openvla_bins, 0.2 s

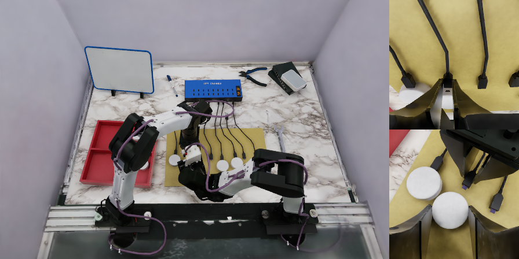R -29 142 988, -37 -50 78, 91 -36 20, 48. L -24 84 1023, -1 41 91, 100 9 -3, 11. Camera 962, 0 -49 -87

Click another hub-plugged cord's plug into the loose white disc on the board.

128 128 128 128 128 128 105 128 128 128 128 128 128 0
